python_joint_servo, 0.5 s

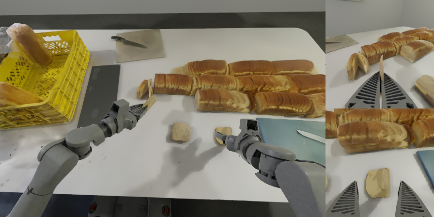R joints -73 -61 25 -103 78 -62 -18, 472 -537 67, 53 -9 -85, -16 -99 1, 113. L joints 46 -3 29 -107 5 51 -8, 596 -139 119, 72 -50 -49, -57 -82 1, 0. Camera 226 -250 721, 51 4 -86, 3 -100 -3
right.servo_j([-1.278, -1.057, 0.442, -1.802, 1.368, -1.076, -0.313])
right.gripper.move(0.113)
left.servo_j([0.810, -0.055, 0.515, -1.873, 0.083, 0.887, -0.134])
left.gripper.move(0.000)

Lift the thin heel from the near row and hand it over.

right.servo_j([-1.308, -1.099, 0.431, -1.795, 1.420, -1.032, -0.330])
right.gripper.move(0.115)
left.servo_j([0.856, -0.040, 0.516, -1.993, 0.074, 0.916, -0.085])
